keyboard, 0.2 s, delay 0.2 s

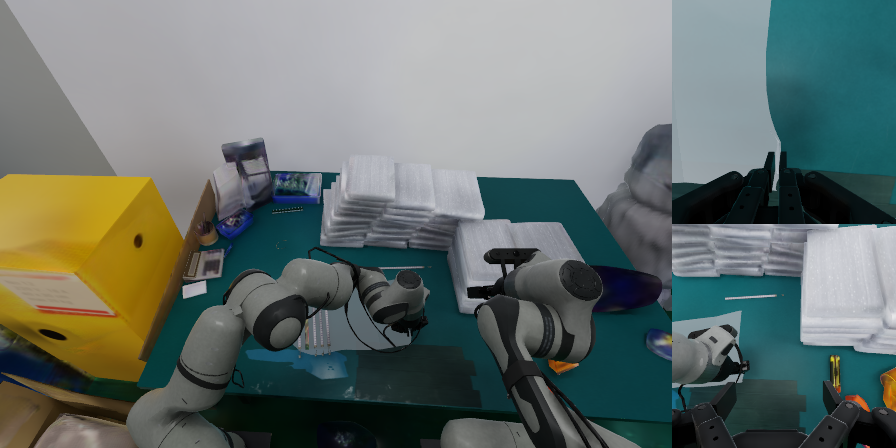R 404 761 455, 2 89 46, 100 -1 -2, 88. L 252 1109 510, 17 99 1, 98 -17 10, 9. Camera 1153, -1 72 69, 100 1 0

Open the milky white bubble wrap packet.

L> f6 x8
